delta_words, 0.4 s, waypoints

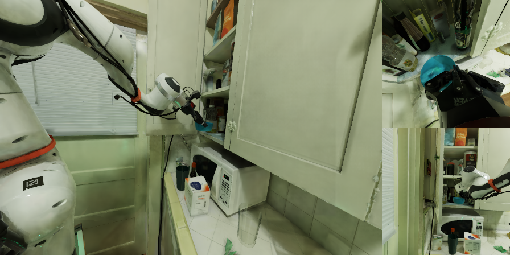R 84 69 689, 74 65 18, 1 26 -96, 6. Camera 515, 1 13 99, 100 -7 0

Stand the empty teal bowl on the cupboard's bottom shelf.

R right 85 down 16 away 43 tipaway 0 close 6
